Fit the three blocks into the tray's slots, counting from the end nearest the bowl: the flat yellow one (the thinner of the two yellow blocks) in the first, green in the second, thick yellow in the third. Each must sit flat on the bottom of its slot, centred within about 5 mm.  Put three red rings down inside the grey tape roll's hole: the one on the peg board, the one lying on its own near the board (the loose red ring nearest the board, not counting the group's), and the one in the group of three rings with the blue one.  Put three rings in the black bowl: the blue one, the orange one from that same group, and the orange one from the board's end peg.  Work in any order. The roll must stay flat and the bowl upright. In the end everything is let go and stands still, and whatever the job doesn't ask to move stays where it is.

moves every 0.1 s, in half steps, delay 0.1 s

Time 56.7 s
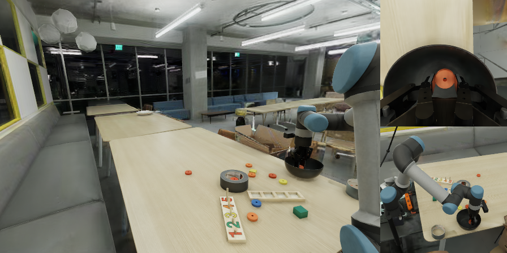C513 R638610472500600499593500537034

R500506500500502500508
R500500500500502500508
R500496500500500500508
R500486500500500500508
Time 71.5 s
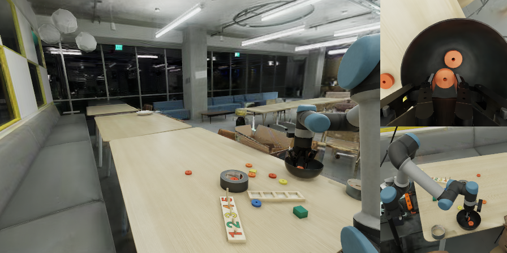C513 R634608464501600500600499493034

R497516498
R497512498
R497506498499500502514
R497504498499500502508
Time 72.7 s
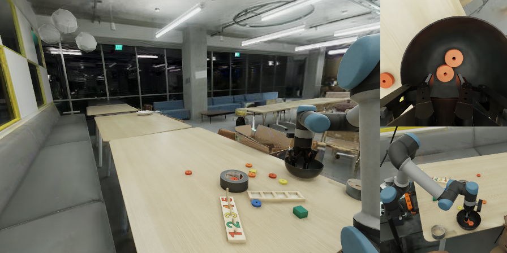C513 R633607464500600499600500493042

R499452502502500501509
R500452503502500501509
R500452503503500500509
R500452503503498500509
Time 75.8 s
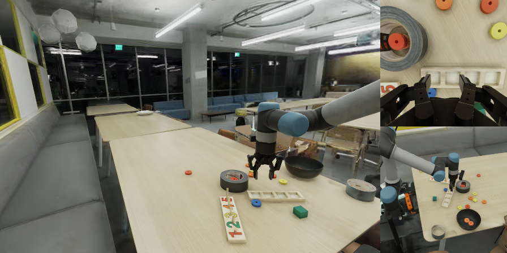C513 R571599424500600500600500494051

R437512404
R462510438
R480506464
R489506482
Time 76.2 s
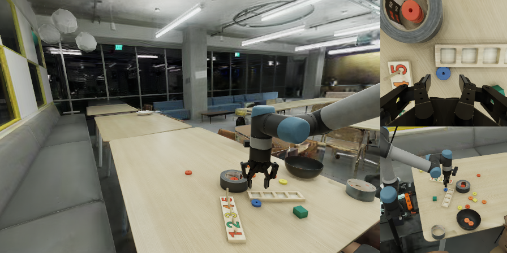C513 R562600411500600500600500494051

R496504489
R499504494
hold
hold
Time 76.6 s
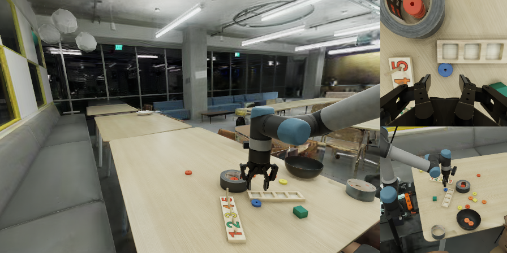C513 R561600409500600500600500494051

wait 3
R500510503
R500520503
R500530500
R500536500
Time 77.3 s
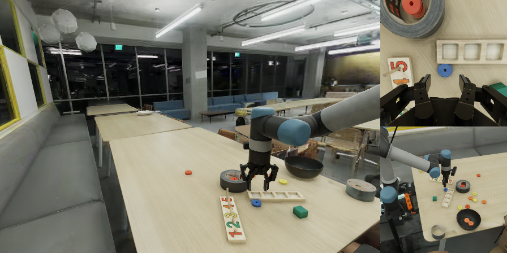C513 R561601409500600500600500494051

R500540500
R500542500
R500544500
R501544498
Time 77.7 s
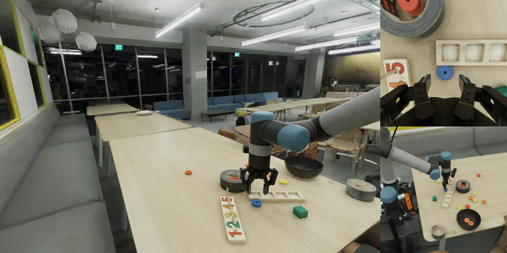C513 R561606409500600500600500494051

R501536498
R501534498
R501532498
R500526500
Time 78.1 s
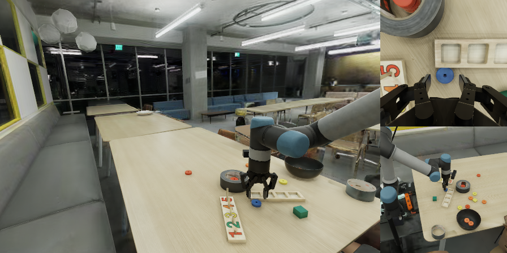C513 R561610409500600500600500494051

R500526500
R498526499
R498524499
R498522499
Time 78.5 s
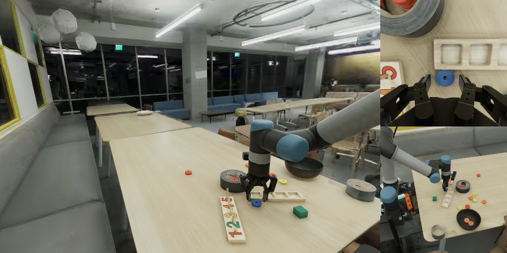C513 R561613409500600500600500494051

R500516497
R500510497
R500506497
R500504497
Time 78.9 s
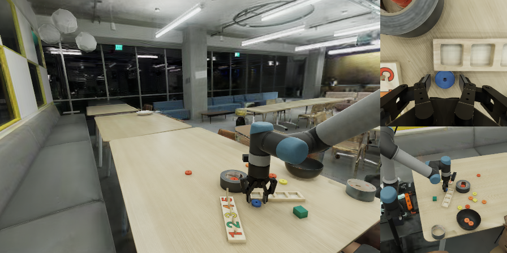C513 R561615409500600500600500494051

hold
hold
R500502500498500499460
R500500500498500499460
R500498500500500500460
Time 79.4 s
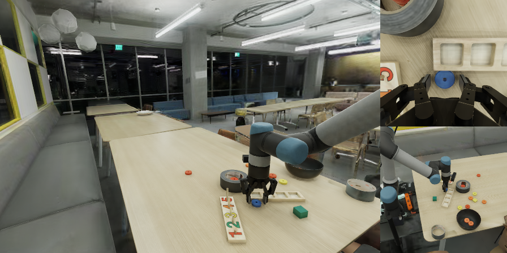C513 R561615409500600500600500494051

R499496502
R499494502500500500460
R499494502500500500467
R499486502500500500467
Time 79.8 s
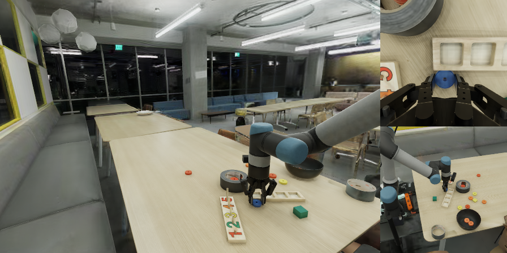C513 R561615409500600500600500494034

R499480502500500500467
R499474502
R499470502
R499468502
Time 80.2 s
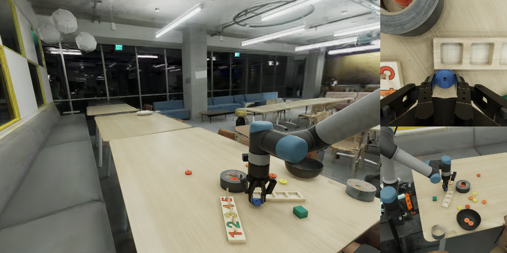C513 R561613409501600499600499494034

R502466501
R502474501
R502482501
R500488500
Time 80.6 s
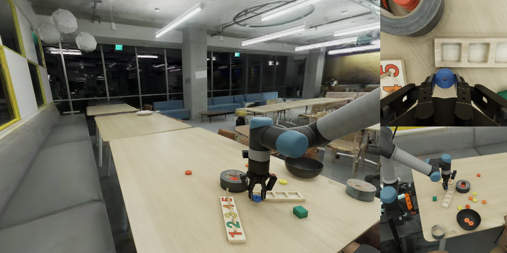C513 R561610409501600499600499494034

R502494501
hold
hold
hold
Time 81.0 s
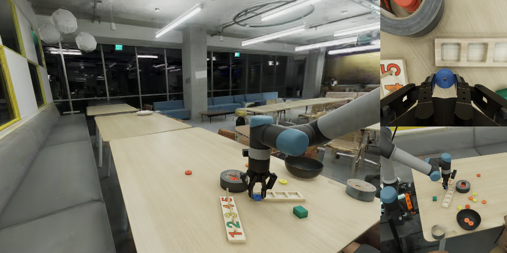C513 R561609409500600499600499494034

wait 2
R509498517500504500490
R543486566500514500490
R597470630500526500490
R669452697500540500490
R654458671500536500490
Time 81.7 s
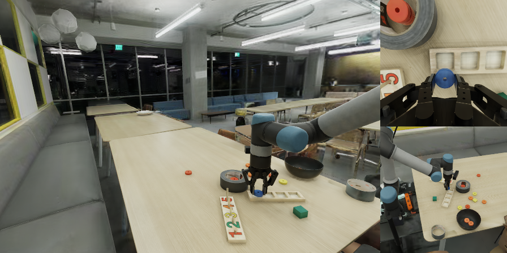C513 R566607416500600500599500489034

R715446699500546500490
R671460645500534500490
R733450663499542502490
R683462620499532502490
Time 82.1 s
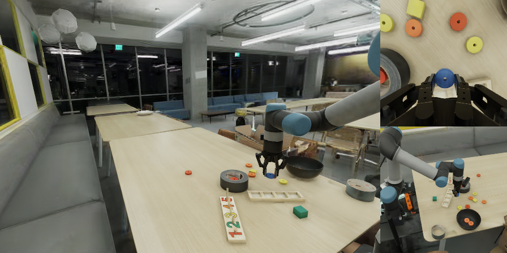C513 R585601437500600500596500474034

R743452630499540502490
R688466593499530502490
R732458594498536499490
R741460580498536499490
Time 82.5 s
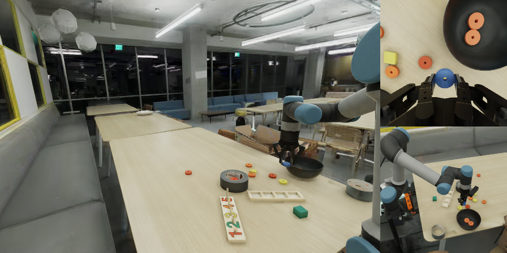C513 R613595454500600500591500458034

R692468558498528499490
R660476541500524500490
R603486523499516502490
R562494512499510502490
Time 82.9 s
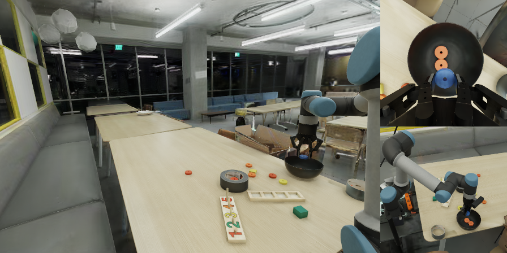C513 R637591462500600500585500447034

R532498507
R515500504
R506502502
hold
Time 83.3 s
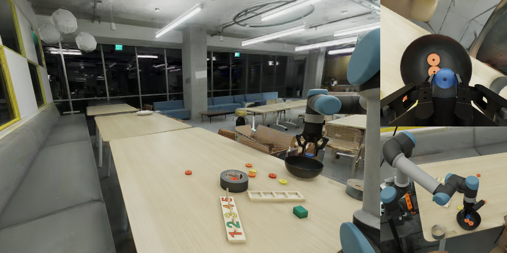C513 R643590463500600500583500444034

hold
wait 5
R498510499
R498520499
R500532500
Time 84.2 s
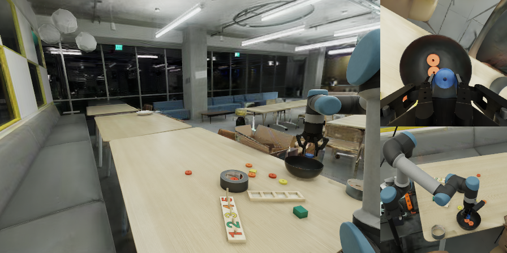C513 R643590464500600500583500444034

R498538499
R498544499
R500546497
R500546497
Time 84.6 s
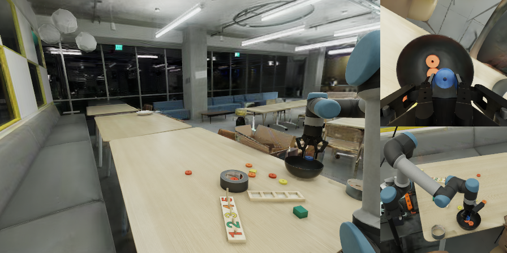C513 R643594464500600500583500444034

R500546497
R500546497
R500546497
R500548497
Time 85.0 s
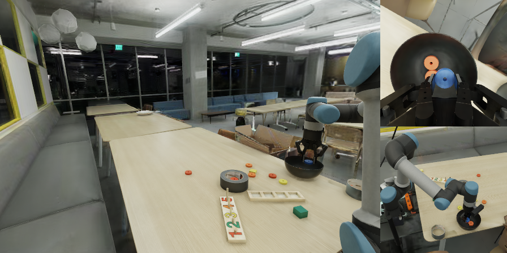C513 R643599464500600500583500444034

R501548498
R501546498
R501544498
R500540497
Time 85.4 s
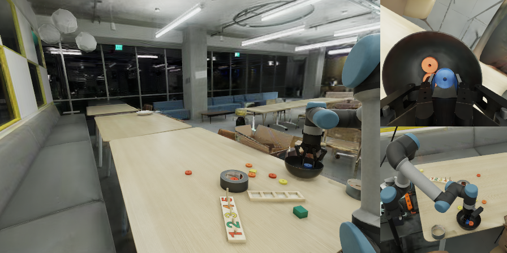C513 R643605464500600500583500444034

R500536497
R500528497
R500524497
R500516497
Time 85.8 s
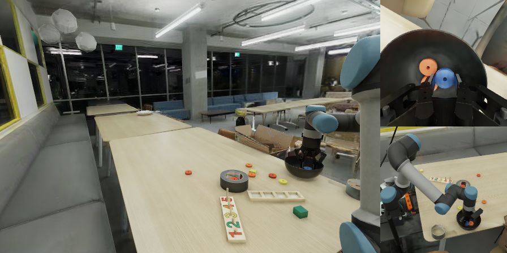C513 R643609464500600500583500444034

R500512497
R500508497500500500514
R500504497500500500508
R500500497500500500508
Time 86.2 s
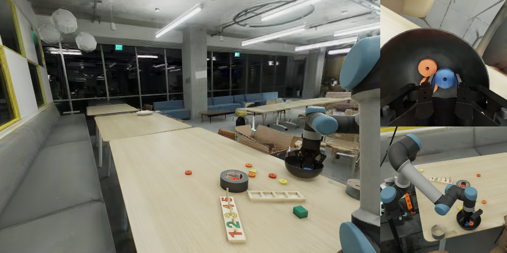C513 R643610464500600500583500444034

R500496497500500500508
R500486497500500500508
R501476498
R500466500
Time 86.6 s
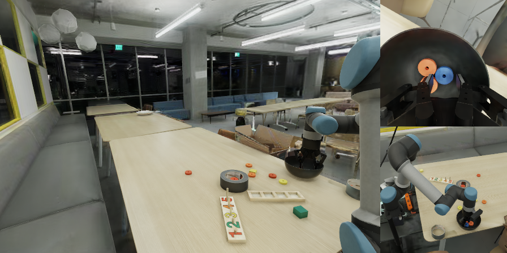C513 R643610463500600500583500444042

R500458500
R502454501
R502452501
R502452501501500498505
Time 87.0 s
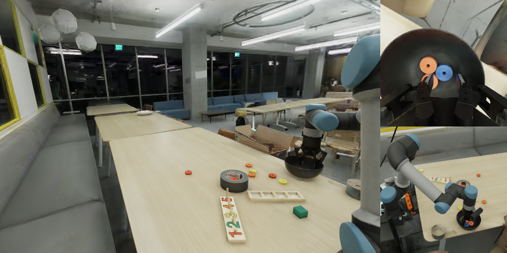C513 R643606463499600499583500444042

R502452501501500498505
R502452501501500498505
R502450501500500500505
R499460502
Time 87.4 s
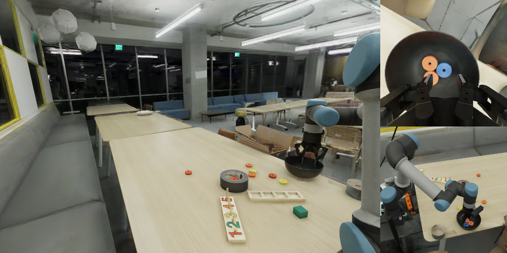C513 R643601463500600499583500444045

R499470502
R499480502
R499486502
R500490500
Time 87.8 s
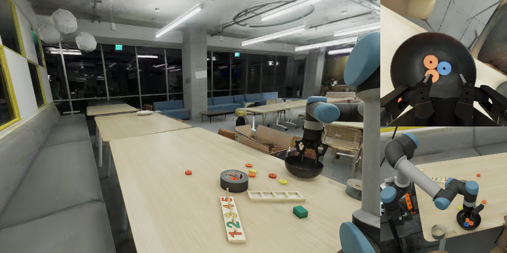C513 R643598463499600499583500444046

R500492500
R500496500
hold
hold
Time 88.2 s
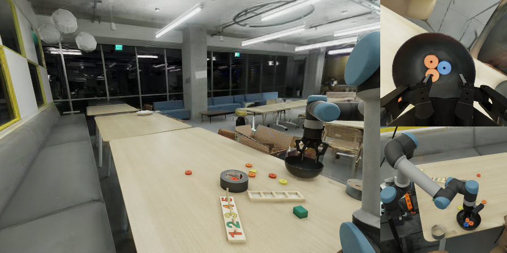C513 R643597463500600499583500444046

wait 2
R474502511
R408502535
R313504561
R213506576
R249508562
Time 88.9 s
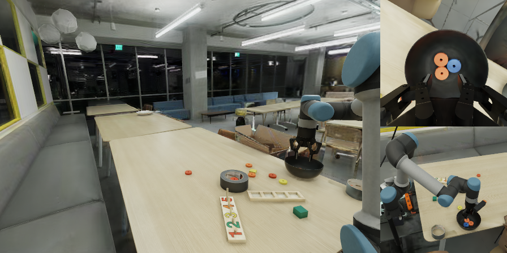C513 R633596467500600500583500444046

R203510550
R280510528
R264512516
R298512504
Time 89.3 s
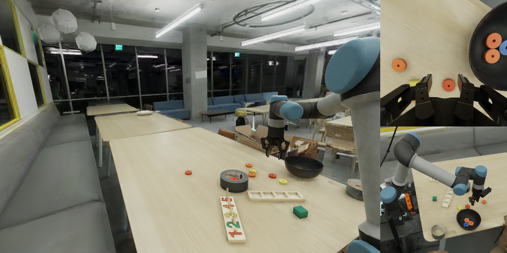C513 R601597474500600500583500444046

R349510500
R400510496
R444508498
R472508497
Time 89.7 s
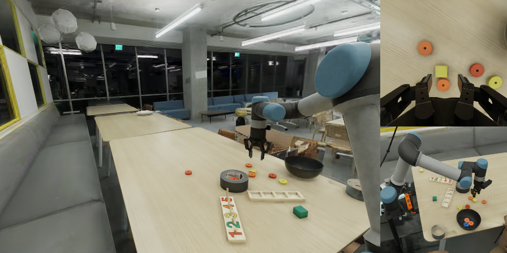C513 R581597475500600500583500444046

R488506499
R496506499
R498506499
R500504500
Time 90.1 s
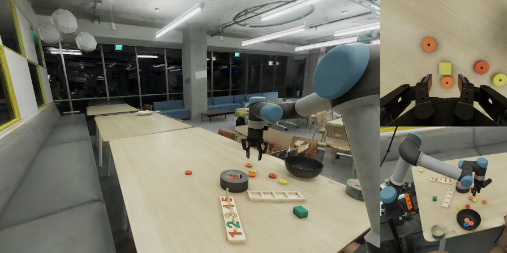C513 R579598474500600500583500444046

hold
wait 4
R502508501
R502518501
R502528501
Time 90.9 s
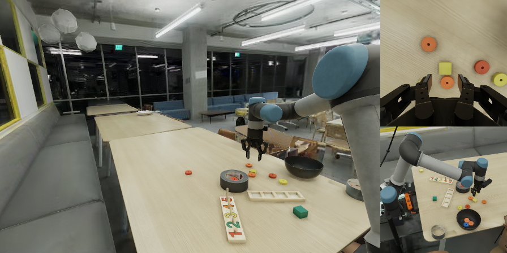C513 R579598474500600499583500444046

R501536498
R501540498
R501542498
R501544498500502500500
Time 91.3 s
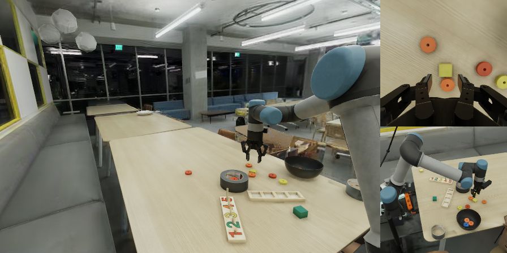C513 R579602475500600500583500444046

R501544498
R501544498
R501544498
R501534498
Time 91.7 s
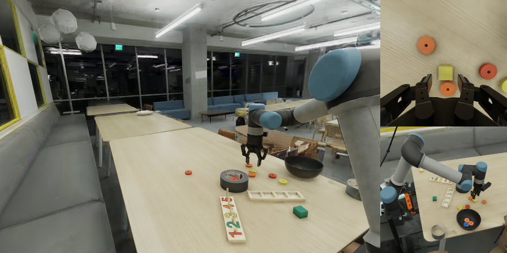C513 R579607475500600500583500444046

R501534498
R502532497
R502528497
R502528497
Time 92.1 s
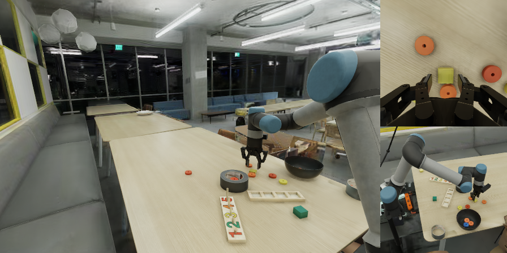C513 R579610475500600500582500443046

R501526498
R501524498
R501522498
R500516497
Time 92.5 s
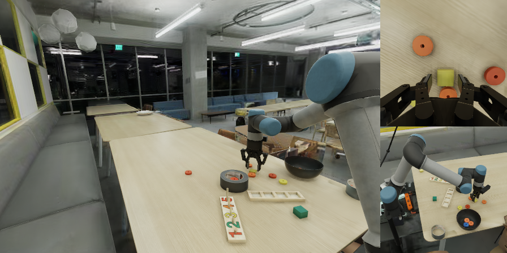C513 R579613475500600500582500443046

R500512497
R500508497
R500506497
R501506496
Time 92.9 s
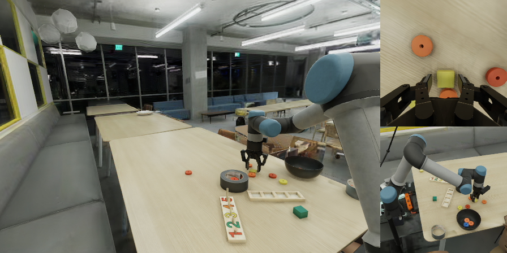C513 R579614475500600500582500443046

R501504498
R501502498500500500460
R501500498500500500460
R500498500500500500460
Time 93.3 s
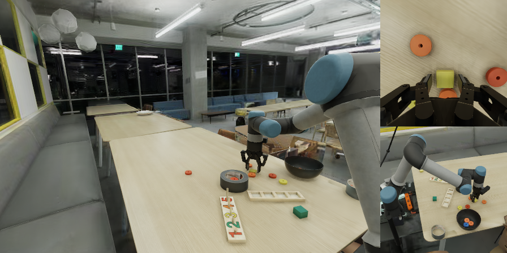C513 R579615474500600500582500443046

hold
R500494500500500500462
R500494500500500500471
R500488500500500500471
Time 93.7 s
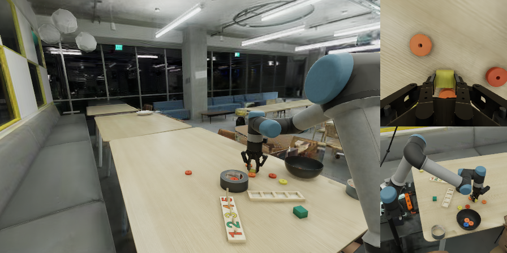C513 R579615474500600499582500443030

R500480500500500500471
R502472501
R500466503
R500460503
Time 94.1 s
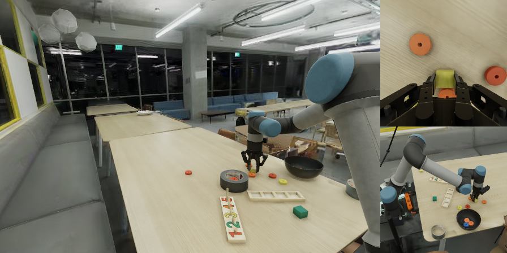C513 R579614474500600499582500443030

R499458504
R499464504
R499472504
R499480504
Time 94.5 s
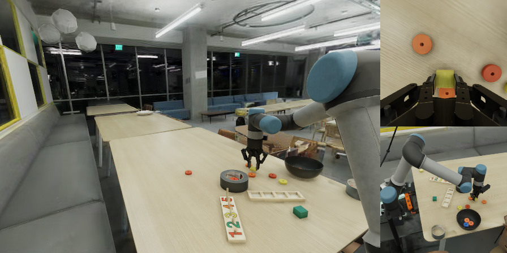C513 R579611474500600499582500443030

R499484504
R500488503
R500492503
hold
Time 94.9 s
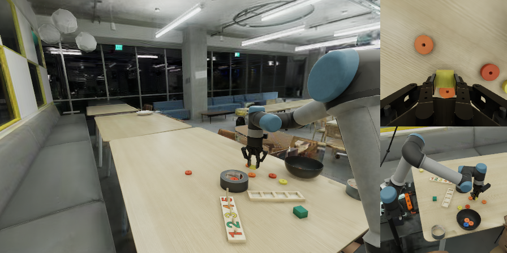C513 R579609474500600499582500443030

hold
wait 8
R504502491500498500490
R519496469500490500490
R539486436500480500490
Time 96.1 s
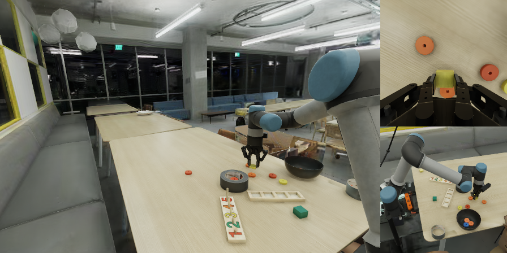C513 R579608474500600500583500443030

R559476397500468500490
R578472358500458500490
R589474324500450500490
R593482296500444500490
